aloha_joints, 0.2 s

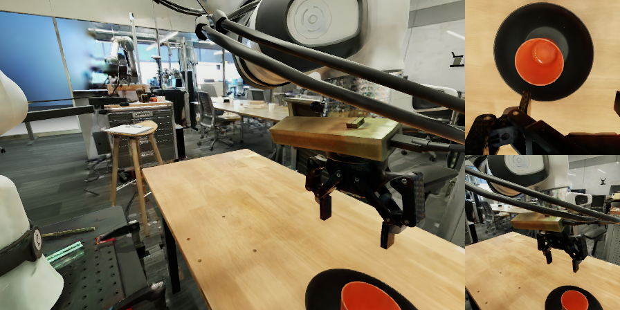R joints -21 7 -9 -130 -7 143 -24, 475 -288 184, 3 -14 -99, 0 99 -14, 83. Camera 186 -418 395, 49 80 -33, 85 -52 0
[-0.367, 0.118, -0.150, -2.273, -0.129, 2.490, -0.421, 1.00]

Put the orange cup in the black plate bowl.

[-0.361, 0.108, -0.151, -2.271, -0.155, 2.452, -0.400, 1.00]
